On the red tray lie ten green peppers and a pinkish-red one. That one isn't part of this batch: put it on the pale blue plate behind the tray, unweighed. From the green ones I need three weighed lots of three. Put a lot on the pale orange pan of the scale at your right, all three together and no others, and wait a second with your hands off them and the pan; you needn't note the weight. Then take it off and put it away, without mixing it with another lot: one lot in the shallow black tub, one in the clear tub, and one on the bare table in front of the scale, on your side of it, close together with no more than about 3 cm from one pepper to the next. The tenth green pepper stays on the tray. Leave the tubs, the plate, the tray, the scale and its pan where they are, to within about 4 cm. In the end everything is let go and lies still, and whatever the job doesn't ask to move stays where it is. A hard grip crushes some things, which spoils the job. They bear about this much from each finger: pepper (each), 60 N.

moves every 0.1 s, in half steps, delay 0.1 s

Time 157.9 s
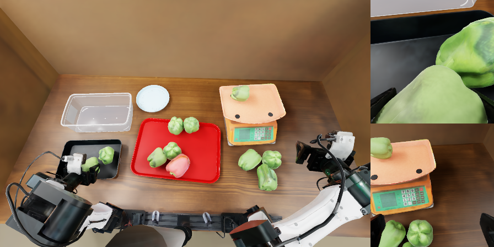C561 R607639306510554584599500488095 L396695309515564576598498482075

L505508496
L505508496
L505508496
L505508496
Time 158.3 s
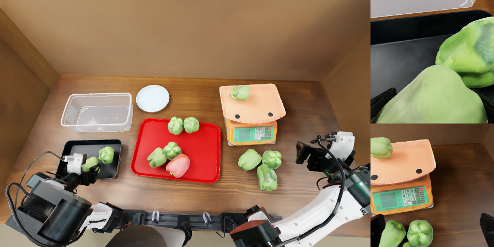C561 R607639306510554584599500488095 L396695309515563576598499482075

L505508496
L505508496497500499521
L505508496497500499521
L506504498497500499513
L505494502
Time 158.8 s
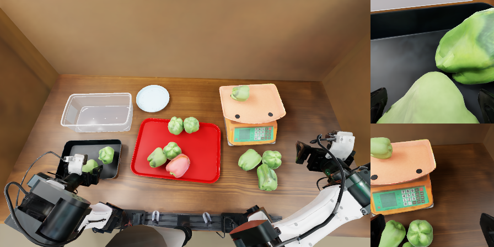C561 R607639306510554584599500488095 L396697308515566574598498482094

L503490503
L502490504
L499468503509498501500
L495444504513498505500
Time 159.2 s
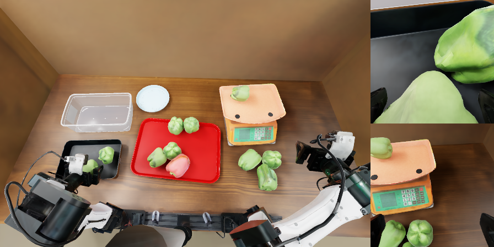C561 R607639306510554584599500488095 L397697308515566573598498481095

L495406504523500512500
L493380505529500516500
L496344506536502524500
L500318506538506529500
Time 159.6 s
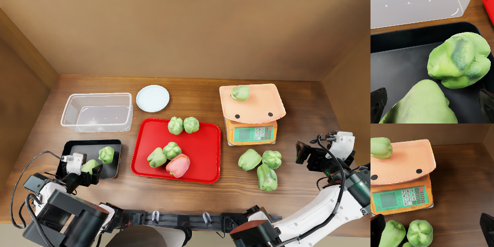C561 R607639306510554584599500488095 L400683308513560579598504481095

L529316518540512529500
L554324529541514524500
L594360543534514508500
L623388554528514490500
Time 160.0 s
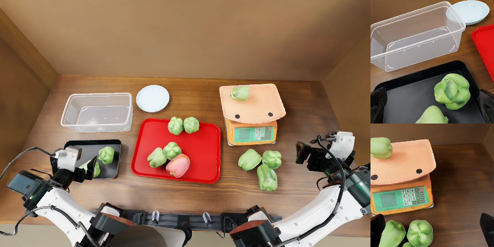C561 R607639306510554584599500488095 L408657311511545588594525475095

L639424561517510473500
L642468557500504459500
L631496558487496453500
L617500561483486459500
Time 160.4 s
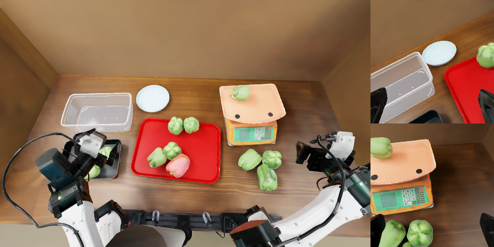C561 R607639306510554584599500488095 L438644322534532588587525458095

L609496567484480468500
L602498576485478474500
L600494582488478481500
L602474583494480485500
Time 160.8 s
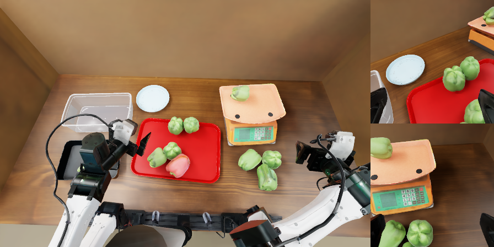C561 R607639306510554584599500488095 L464646331544535582586511449095

L609450584503484486500
L616444585505490487500
L623442585506494489500
L628446583504496490500
